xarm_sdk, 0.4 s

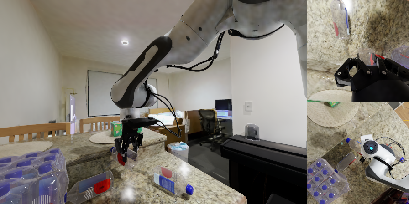R 537 67 128, -1 0 -100, -7 100 0, 52. Camera 113 328 363, 72 -70 2, -70 -72 -2
arm.set_servo_cartesian([536.8, 66.6, 128.4, 179.8, -0.5, -175.8])
arm.set_gripper_position(503)

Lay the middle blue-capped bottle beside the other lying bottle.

arm.set_servo_cartesian([533.2, 65.4, 130.0, 179.8, -0.3, -175.8])
arm.set_gripper_position(346)
